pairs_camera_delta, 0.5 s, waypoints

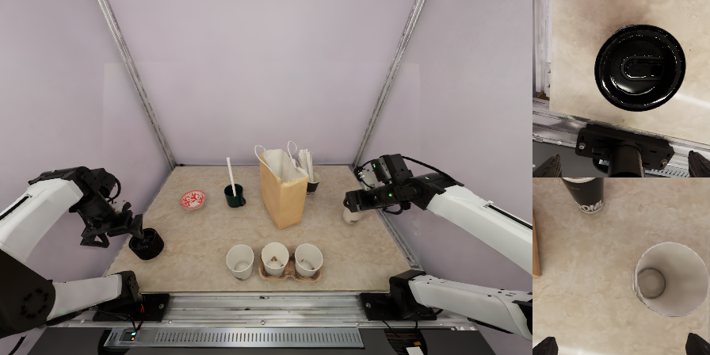R 331 85 626, -8 25 97, 98 -14 11, 94. L -450 195 552, 0 77 64, 95 -19 24, 94. Camera 663, 0 -77 -64

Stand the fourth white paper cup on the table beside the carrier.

R: position x=+43 y=-3 z=+19 rotation rx=-1.4 ry=+4.0 rz=+4.9 grip=+1 | L: position x=+0 y=+0 z=+0 rotation rx=+0.1 ry=-0.1 rz=+0.0 grip=+1
